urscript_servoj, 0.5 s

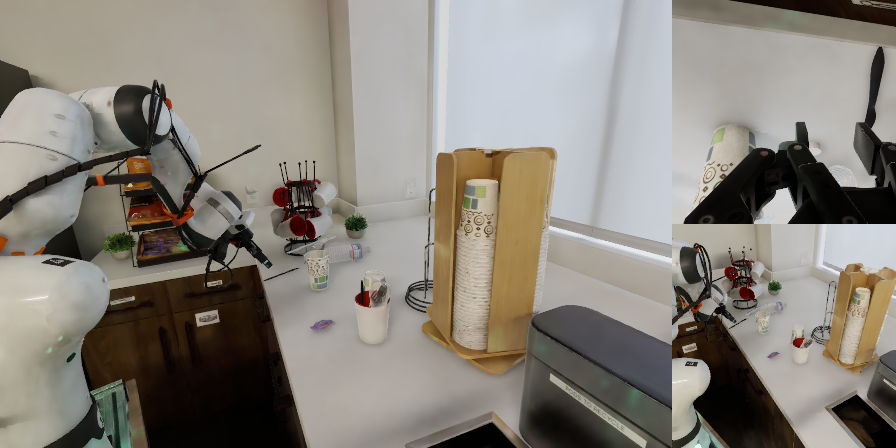R joints 50 32 -6 -107 -55 153 99, 542 466 96, 56 -3 -83, 12 99 4, 40. Camera 135 -560 521, 55 79 -27, 81 -58 -6
servoj([0.8673, 0.5632, -0.1105, -1.8723, -0.9661, 2.6764, 1.7329])
rq_move(139)

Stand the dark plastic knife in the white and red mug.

servoj([0.8455, 0.7410, -0.0646, -1.6657, -0.9731, 2.7272, 1.5400])
